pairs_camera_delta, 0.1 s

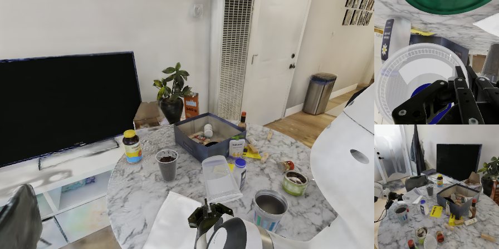R 69 254 581, 2 -16 99, -97 22 6, 9. Camera 583, -2 -89 -46

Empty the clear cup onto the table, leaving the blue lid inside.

position x=+7 y=-29 z=-12 rotation rx=-11.1 ry=+1.3 rz=-4.0 grip=-9
